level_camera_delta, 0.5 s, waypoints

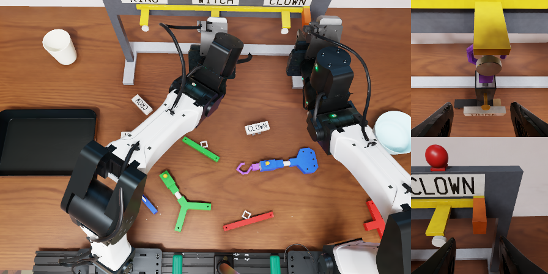R 221 630 461, 1 23 97, 100 1 -1, 35. L 17 696 474, 4 52 85, 100 -2 -3, 50. Camera 892, 0 94 34, 100 0 0

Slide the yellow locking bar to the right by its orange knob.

R501507536501500501489 L500500500500500500499
